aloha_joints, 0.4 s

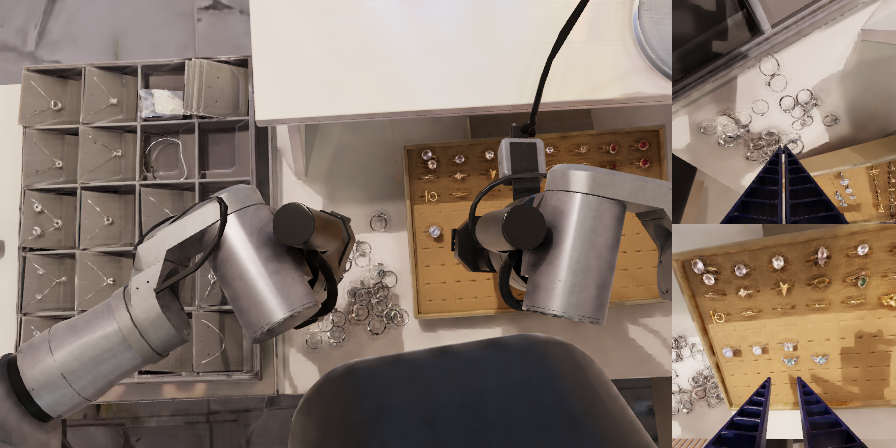R joints -37 -56 49 -129 -45 87 -10, 294 -176 84, 25 3 -97, -16 -98 -8, 27. L joints -43 30 -52 -110 45 85 -37, 300 -2 61, 12 -24 -96, 83 -51 23, 4. Camera 116 29 1113, 22 -4 -97, -16 -99 0
[-0.746, 0.529, -0.901, -1.912, 0.779, 1.476, -0.652, 0.04, -0.644, -0.976, 0.858, -2.253, -0.779, 1.524, -0.173, 0.27]

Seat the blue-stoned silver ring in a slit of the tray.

[-0.574, 0.553, -0.811, -2.043, 0.700, 1.379, -0.864, 0.00, -0.502, -1.058, 0.685, -2.299, -0.919, 1.365, -0.054, 0.27]
